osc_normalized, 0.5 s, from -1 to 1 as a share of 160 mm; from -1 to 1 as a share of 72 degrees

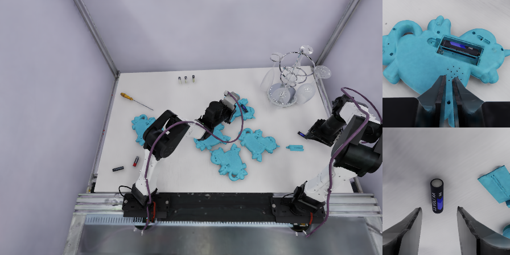R 308 -413 46, 0 1 -100, -76 65 1, 36. L 429 -76 68, 70 -67 -26, -69 -73 0, 7. Camera -152 50 934, 48 8 -87, 4 -100 -6

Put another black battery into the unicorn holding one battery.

[0.011, -0.010, -0.149, -0.007, 0.000, -0.007, 0.17, -0.028, 0.017, -0.182, 0.040, 0.042, 0.000, 0.83]
